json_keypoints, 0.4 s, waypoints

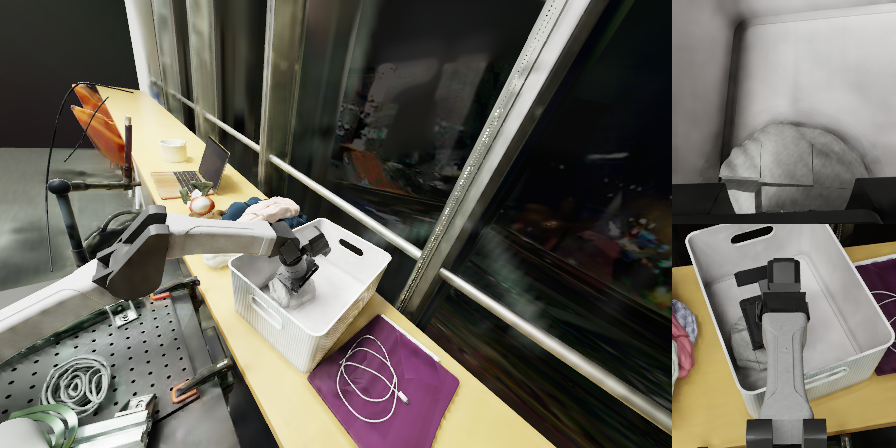R 580 40 24, 44 34 -83, 39 -91 -17, 28. Camera 300 -398 566, 59 65 -49, 80 -56 21
{"arm": {"points": [527.3, -1.3, 124.0, 570.3, 61.5, 28.1, 588.9, 18.0, 20.1]}}

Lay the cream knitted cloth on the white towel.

{"arm": {"points": [505.8, -2.7, 213.2, 562.0, 52.1, 121.9, 570.0, 34.1, 118.2]}}
